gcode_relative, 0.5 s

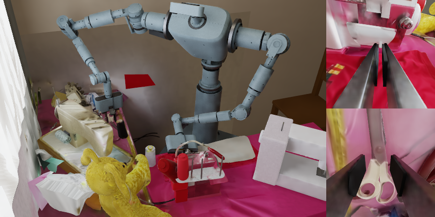R 279 -422 13, -3 -4 -100, 82 -57 -1, 41. L 432 136 30, 78 57 -25, 62 -78 13, 5. Camera 1469 558 1132, -73 -39 -56, -47 88 0

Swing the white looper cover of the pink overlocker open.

T1 G91 G1 X0.0 Y0.0 Z0.0 A0.0 B0.0 C0.0 S27.3
T2 G91 G1 X-0.3 Y0.0 Z0.2 A1.7 B-3.1 C0.4 S0.0
